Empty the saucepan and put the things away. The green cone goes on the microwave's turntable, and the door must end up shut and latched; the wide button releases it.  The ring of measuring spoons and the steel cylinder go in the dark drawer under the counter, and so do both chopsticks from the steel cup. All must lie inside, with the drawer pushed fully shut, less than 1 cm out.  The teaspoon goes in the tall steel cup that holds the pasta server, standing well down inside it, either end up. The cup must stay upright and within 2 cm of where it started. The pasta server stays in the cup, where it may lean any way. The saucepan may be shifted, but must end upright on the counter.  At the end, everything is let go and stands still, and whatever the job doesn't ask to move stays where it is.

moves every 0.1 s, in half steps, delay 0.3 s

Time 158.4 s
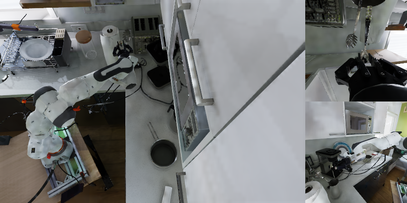C563 R447751495475493597403500475033e385711352

R504496499
R503498501
R503498501
R503496501
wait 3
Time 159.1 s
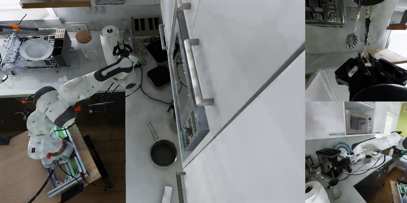C563 R447750495476492597403499476033e386711352

hold
R502530496
R503560493
R503580491
R503572491500498500490
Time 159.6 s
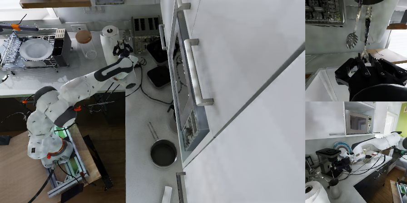C563 R447751495476492597403499476033e387712352

R503564491
R501562494
R501542497
R501534497497498499490
